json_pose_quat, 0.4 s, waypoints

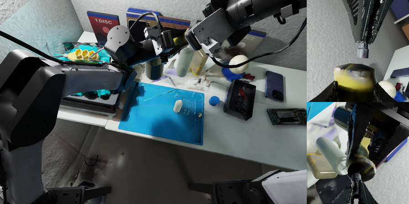R 375 -139 303, 51 35 -79, 52 60 60, 7. L 407 -116 261, 15 -96 26, -80 -27 -54, 30. Camera 48 -1 549, 47 -3 -88, -4 -100 2
{"right": {"position": [0.375, -0.139, 0.303], "rotation": [0.180, 0.353, 0.877, 0.272], "gripper": 0.007}, "left": {"position": [0.407, -0.116, 0.261], "rotation": [0.316, 0.326, -0.516, 0.726], "gripper": 0.030}}

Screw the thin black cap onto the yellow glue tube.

{"right": {"position": [0.376, -0.139, 0.303], "rotation": [0.181, 0.352, 0.877, 0.272], "gripper": 0.000}, "left": {"position": [0.405, -0.117, 0.263], "rotation": [0.319, 0.318, -0.517, 0.728], "gripper": 0.000}}
